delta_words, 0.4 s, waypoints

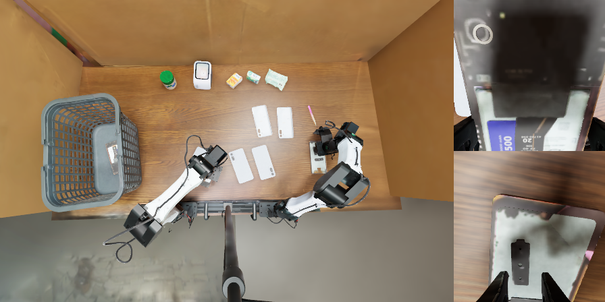R 457 984 151, -2 100 2, 98 2 17, 24. L -92 908 47, -4 100 4, 92 5 -38, 76. Camera 1019, 0 99 15, 100 0 0

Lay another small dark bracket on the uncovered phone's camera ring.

R left 2 down 7 near 1 tipnear 1 cw 1 tipleft 1 L right 25 down 44 near 16 tipnear 3 tipright 2 close 7
